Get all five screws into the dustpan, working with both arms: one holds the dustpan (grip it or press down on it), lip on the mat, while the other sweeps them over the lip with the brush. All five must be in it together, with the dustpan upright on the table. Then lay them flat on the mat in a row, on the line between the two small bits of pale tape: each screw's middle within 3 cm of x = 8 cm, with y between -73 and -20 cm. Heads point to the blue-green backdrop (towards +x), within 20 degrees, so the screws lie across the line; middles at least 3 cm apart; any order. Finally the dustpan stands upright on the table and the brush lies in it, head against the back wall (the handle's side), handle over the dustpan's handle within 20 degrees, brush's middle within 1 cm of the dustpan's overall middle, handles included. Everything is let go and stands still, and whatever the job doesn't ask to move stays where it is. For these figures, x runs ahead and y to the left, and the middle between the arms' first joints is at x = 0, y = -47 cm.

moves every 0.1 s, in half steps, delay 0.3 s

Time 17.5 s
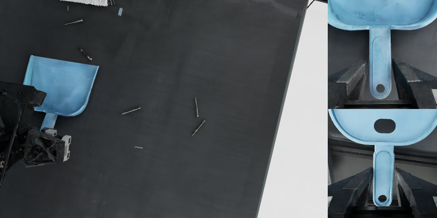C583 R459653365505597522401503512024 L439670260506595531598500482027

R495506493 L500500500500500500472
R490510486 L500500500500500500477
R487512480 L500500500500500500477
R481510465 L500500500500500500477
R477506454
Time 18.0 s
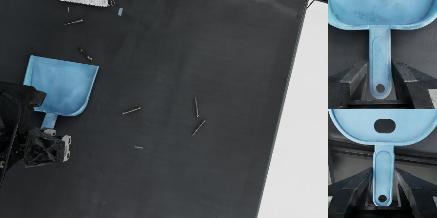C583 R459655365507597522401504513024 L439670260506595531598500482023

R478502436501496504490
R478500424
R477496415
R479496416
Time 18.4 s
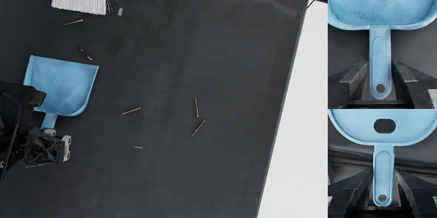C583 R458657361508597523401504514024 L439670260506595531598500482023

R479494416
R481494416
R481492416
R481492414
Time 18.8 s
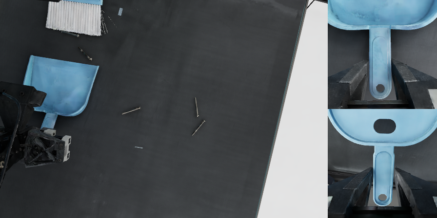C583 R455658348506597524401503513024 L439670260506595531598500482023

R481492414498498502490
R481492414
R481492414
R482490412
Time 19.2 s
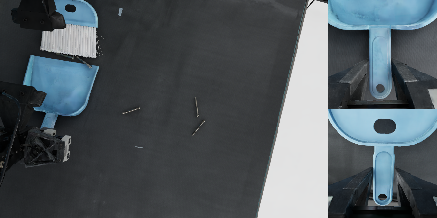C583 R453658335507597525401503513024 L439670260506595531598500482023

R485482419
R485474427 L500498500
R491452456 L500490500
R495432479 L500482500
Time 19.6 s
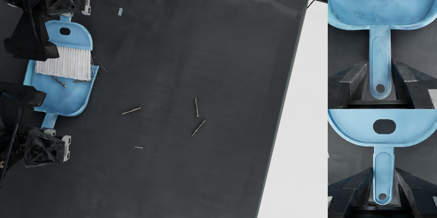C583 R450658323507597525401504513024 L439670260506595531598500482023

R505420507497496504490 L517468493498496500490
R515414523495492505490 L534456489500492500490
R523438522495486507490 L561456485502488502490
R531466519497482506490 L582466483504488503490
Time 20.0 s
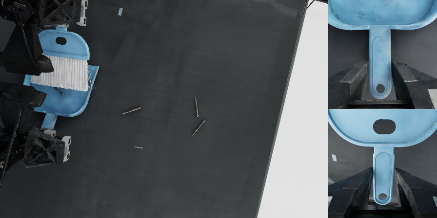C583 R450653318508596527401505513024 L439670259506595529598499483023

R538488518499480504490 L591476478504488503490
R527492506497484504490 L561480485504494501490
R526492504497484504490 L557478487506494501490
R531494509497482504490 L561480483506488501490
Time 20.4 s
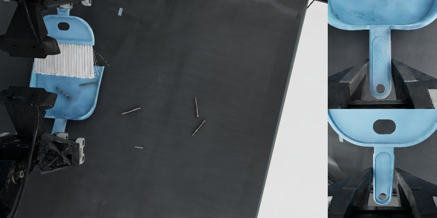C583 R455645322506596526400504506024 L448666256503596528600499493023

R537494512499480504490 L578480480506486503490
R525494506499484504490 L565482486504494503490
R522494503499484504490 L565482484504494501490
R524494504497482504490 L565484484504488501490
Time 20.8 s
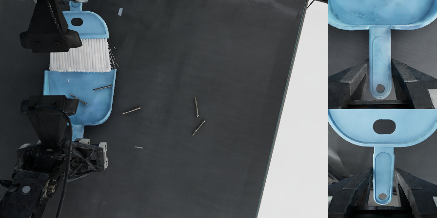C583 R460646324503596527400504498024 L458665252500596529600499502023

R530492505497480504490 L580482480504486501490
R520492501497484504490 L565482486504494503490
R516492501500484502490 L565482488504492501490
R518492501500482502490 L570482493506486501490
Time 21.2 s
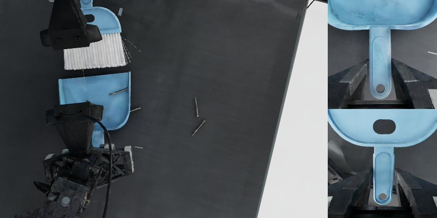C583 R464646326501596528401504489024 L469665249498596529599500510023

R522492502500478502490 L582484491506486501490
R516492501499484504490 L568488493504494501490
R516492501499484504490 L566490492504494501490
R516494499499482504490 L570490495504488501490
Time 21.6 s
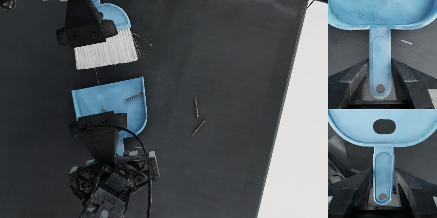C583 R468646327498596528402504481024 L480664245495596528598500519023

R521494497500478502490 L585490489504484503490
R515494496500484502490 L568492491502492502490
R511498492499484504490 L568490493504492501490
R512502488499480504490 L572490495504486501490
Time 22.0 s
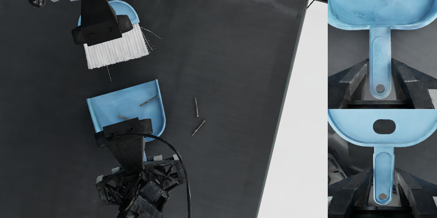C583 R470645328495596529404504472024 L491664242492596528596500527023

R515506482500478502490 L586490492504484501490
R512502486500484502490 L570490493504492501490
R510504485500484502490 L570488493504492501490
R513508484500480502490 L574488496504486501490
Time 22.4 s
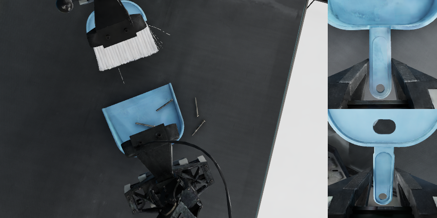C583 R473646327492595529407503463024 L503664240489596527593500536023

R513512482502478502490 L584488491504484501490
R510508485502482502490 L568488491504492501490
R514506478502482502490 L570488491504492501490
R517506470500480502490 L574490494504486501490
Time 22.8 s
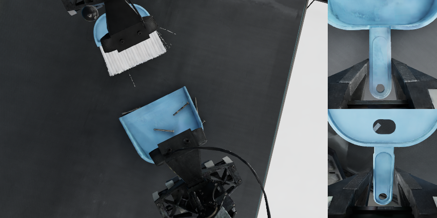C583 R475647325489595528411503455024 L514664238487596526590500544023

R522506461500478502490 L587490490502482498490
R515502468500482502490 L569488489502490498490
R517496458500482502490 L570488491504490499490
R519494444498480502490 L576488494504484501490
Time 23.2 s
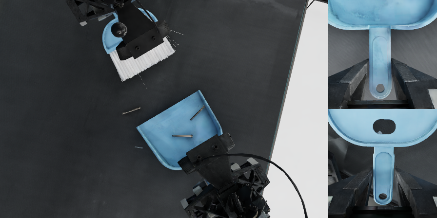C583 R477649322486595529415504447024 L526665236484595525586501552023

R527494433497476504490 L588488494504480499490
R520492451497482504490 L567488488502488498490
R518492452497484504490 L567486488504490499490
R518492452498486502490 L564486494504488499490
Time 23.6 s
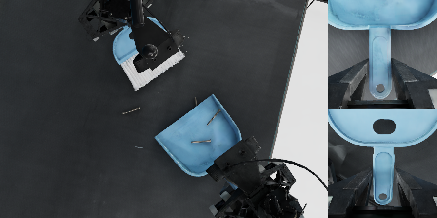C583 R481651316483594529421504439024 L537666234481595524580501559023

R518492450498484502490 L562486494504488499490
R517492456496486501490 L556482493504490499490
R512492465496490501490 L544484493504494499490
R508494473496492501490 L531486495504496499490
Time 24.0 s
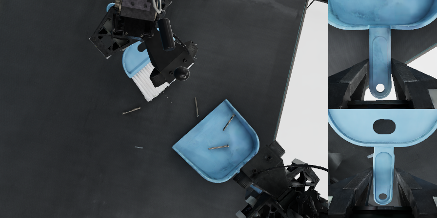C583 R484651309480594528427505432024 L547667232479595522576501566023

R505496479496494501490 L521486497
R503496482496494501490 L514486500
R503498484495496503490 L512488500
R502498486495496503490 L510490500
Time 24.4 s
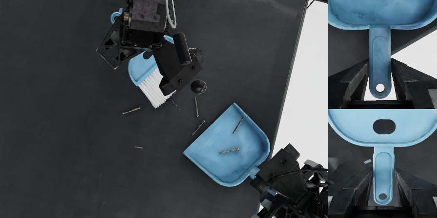C583 R486652306479594527429505429024 L553668231478595521573502568023

R502498488 L512492500
R502500488 L510496500
R502500490 L509496497
R502502490 L509498497
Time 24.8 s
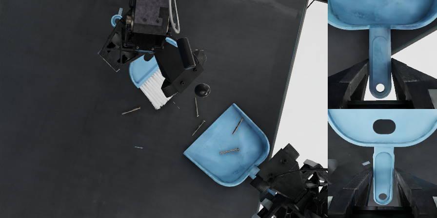C583 R486653305478594527430505428024 L553669231478595521573502569023

R503502492 L507504497
R503500494 L505502495
R503498496 L503502496502500500514
R503498496 L503500496
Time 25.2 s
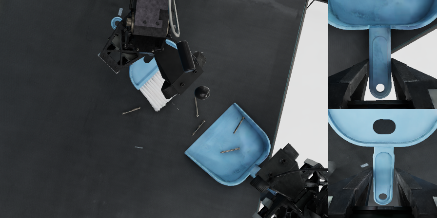C583 R486654304478594526430504428024 L554670232479595522572500569023

R503496496 L503500496
R503496496 L503490496502500500492
R501496496 L503490496502500500491
R500496498 L502490498502500500494
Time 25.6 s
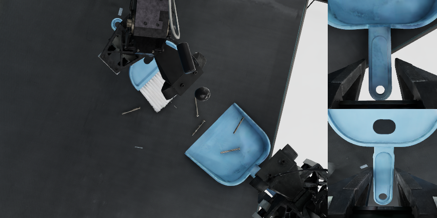C583 R486654304478594526430504428024 L554672232479595522572500569035

L502490498
L502492498
L502492498
L502492500
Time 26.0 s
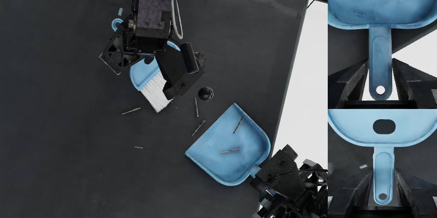C583 R486654304478594526431503428024 L554672231479595522572500569027

L502492502
L502492502
L502492502
L502492502
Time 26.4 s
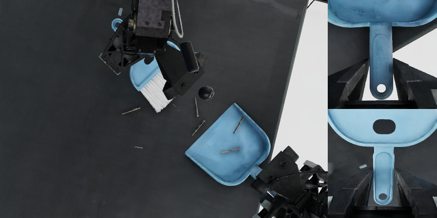C583 R486654304477594525431503428024 L554672231478595522572500569027

L502494500
L502494500
L502494500
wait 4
R503504496 L500500500500500500473
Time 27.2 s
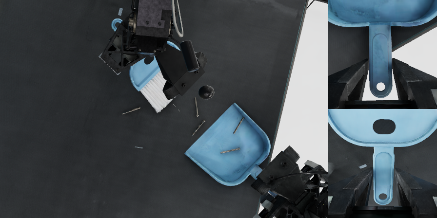C583 R486654304477594525431503428024 L555671231479595523572500569027

R505506493 L500500500500500500473
R509512483500500502490 L500500500500500500478
R512518478499500504490 L500500500500500500478
R520516465 L500500500500500500478
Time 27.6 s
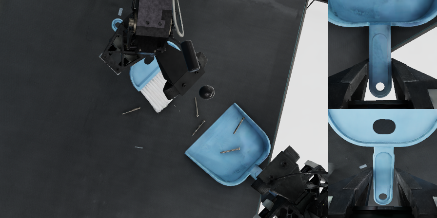C583 R486654303477594525431503428024 L555671231479595523572500569023

R529512456499500504490
R539508445
R546506442
R550502441502498502490
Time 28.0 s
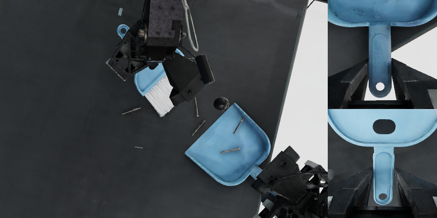C583 R489656301476594525431501428024 L555671231479595523572500569022

R554500440
R554502440
R554500440
R554500440
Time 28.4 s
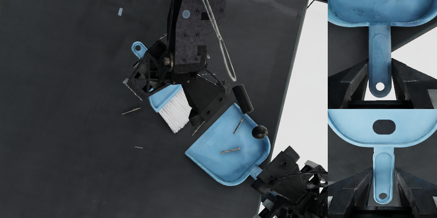C583 R497657292473593526431500428024 L555671231479595523572500569022

R554500440
R556496438 L495502505
R561492437495498495490 L487502518
R553478450493496495490 L481500527
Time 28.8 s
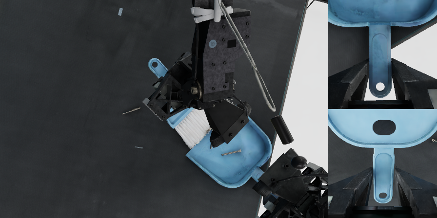C583 R505657284472592528431501428024 L556671229479595522573500569023

R535468473496496497490 L482502523
R488472510 L497502504
R460478532 L505502493
R453480539 L508502489
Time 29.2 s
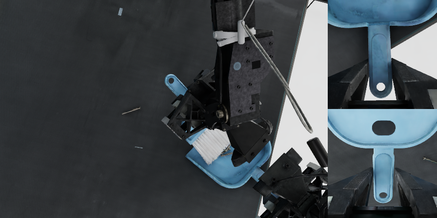C583 R513656276472592527432501427024 L555671231479595523573500569022

R444486546 L508504487
R446490544 L508502489
R451492541 L506502491
R458492534 L503502496
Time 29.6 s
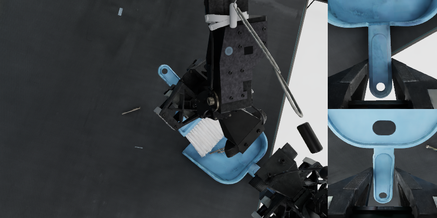C583 R508653281473592527432501427024 L554671232478595523572500570022

R465494527
R470496522
R475496518
R477496515
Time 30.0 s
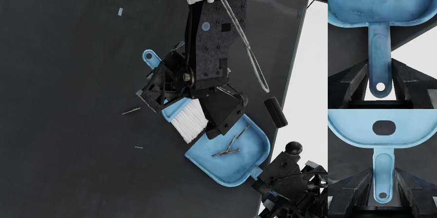C583 R501653288473592527431501427024 L555671231479595523572500569022

R480496513
R482496513
R482496511
R482496511
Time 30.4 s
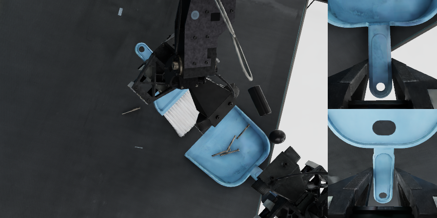C583 R498653291473592527431501427024 L555671231479595523572500569022

R485496506
R489498504
R492498501
R492496501
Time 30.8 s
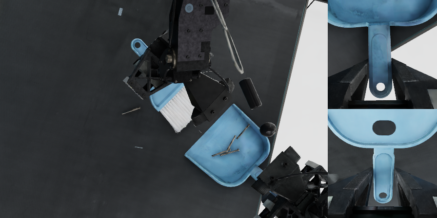C583 R496653293473593527431501427024 L555671231479595523572500569022

R492496501
R492496501
R494498499
hold
hold
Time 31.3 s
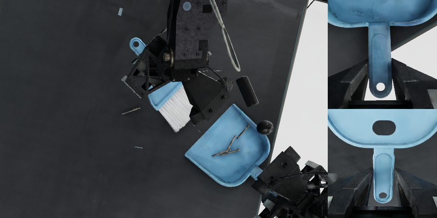C583 R495652293473593526431501427024 L555671231479595523572500569022

hold
R497486504498502500490 L494484497500502500490
R495470507498504498490 L484468497500504500490
R480472521495512495490 L461460494500514500490
R471480530491518494490 L440458494502520498490
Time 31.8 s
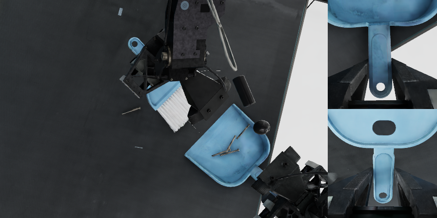C583 R495652293473593526431501427024 L555671231479595523572500569022

R466488533491522492490 L431464499503520496490
R470500536491522492490 L423476500502520498490
R472510536491522492490 L419484499502522498490
R474514538491522492490 L415490497502524498490
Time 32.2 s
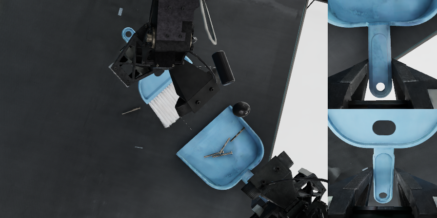C583 R491648297477594524426500433024 L548667229480595524578501563022

R481512527495516495490 L441494501502518498490
R484520526495518495490 L441494501502516500490
R485530528493520495490 L432496497500520500490
R480538533491524494490 L419498497500524500490
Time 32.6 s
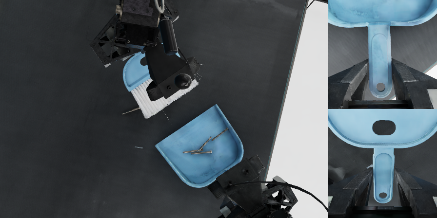C583 R486648303484596522418499443024 L534664228484595527585500552022

R486528524493518495490 L439498502500516500490
R488530522493518495490 L439500504500514500490
R488534522491520494490 L431504501500520500490
R483538528491524494490 L419504501500522500490
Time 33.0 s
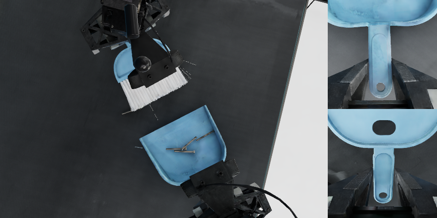C583 R482653308489598519412499452024 L523664227487595528591500542022

R489528520492518497490 L441504505502514500490
R491524519494518497490 L443508503500514500490
R494522515494516497490 L447510500500516500490
R493522517495518495490 L445510499500516500490
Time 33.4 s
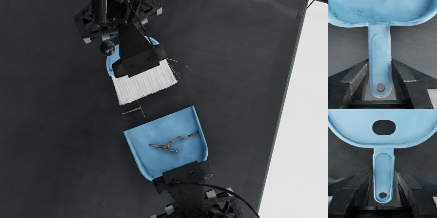C583 R480658313493599514408499461024 L511664227490595530595500532022

R494518511494514497490 L459510504500510500490
R499514508496510497490 L475510502
R501514504 L486512500
R502514502 L492512501
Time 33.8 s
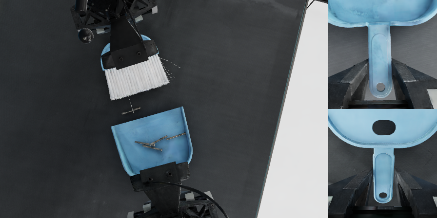C583 R478661315496599511405499469024 L502664227493595531597499523022

R502514502 L494512501
R504514503 L496514501
R504516503 L498516502
R504520503 L498522502
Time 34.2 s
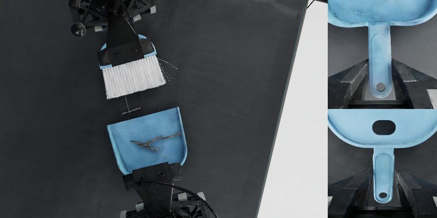C583 R478662316496600508404498472024 L500665227494595531598499522022

R504520503 L496530499
R504518503 L496530499
R506518503 L494532497
R504518503 L494532497
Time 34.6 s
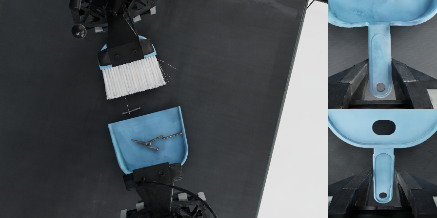C583 R478663316496600508404498472024 L500665228495594532598498521022

R504514503 L494530497495500503514
R506512503 L494524497495500503505
R504510503 L494522497
R504510503 L492522497
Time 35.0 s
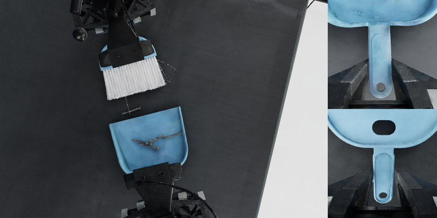C583 R478664316496600508404498472024 L500667228495594533598498521023

R504510503 L494520497
R504508503 L494520497
R504506501 L496516497
R502502500 L496508499
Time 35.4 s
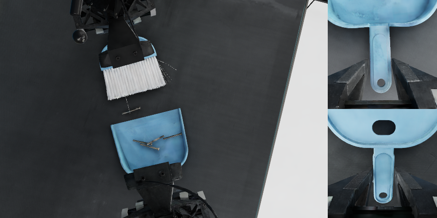C583 R478665316496600509404499472024 L500668228495595532598498521027

L498506500
L498502502
hold
L499500508
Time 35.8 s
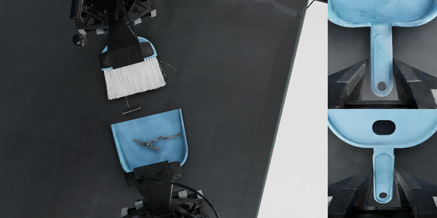C583 R478665316497600509404500473024 L500670227494595531598500521027

L496500514
L498498514
L502494512
L507494509
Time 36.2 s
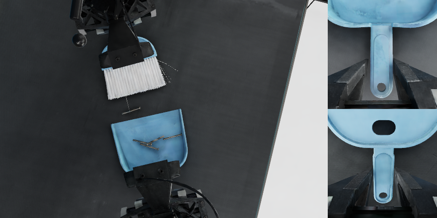C583 R478665316497600509404500473024 L499671228493595530598500521027

L507494507
L507494507
L507494505
L504496503
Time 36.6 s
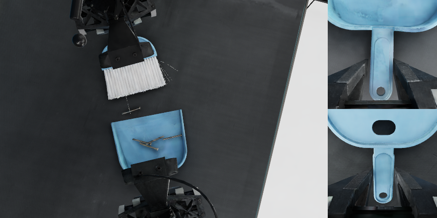C583 R478665316497600510404500473024 L498671228493595530598501521027

hold
hold
hold
R505502497 L500498502500500500473
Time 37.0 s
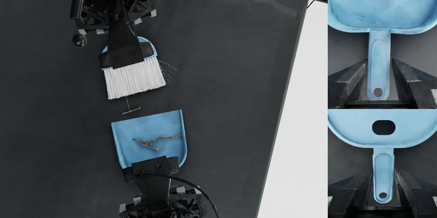C583 R478665316497599510404500473024 L499671229493595530598500521027

R511506496500504500490 L502498500500500500473
R520512491500508500490 L502500500500500500477
R528516490500508500490 L502500500500500500478
R529516480502506498490 L500500500500500500478
R526516474502506498490
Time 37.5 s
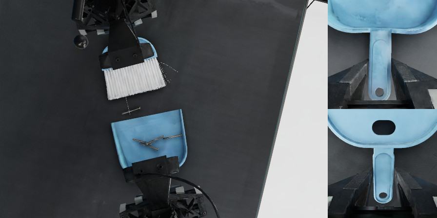C583 R479666316497600509403499475024 L499670229493595530598500521023

R521512457
R515506442
R515504433
R513502433
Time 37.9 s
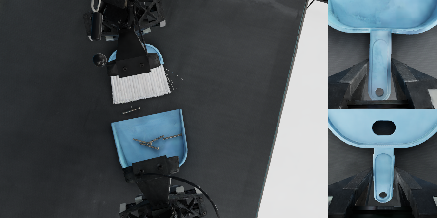C583 R483669313498599511402500480024 L499670229493595530598500521023

R513498433
R511494433
R511478447 L500498500
R506466461 L500496500
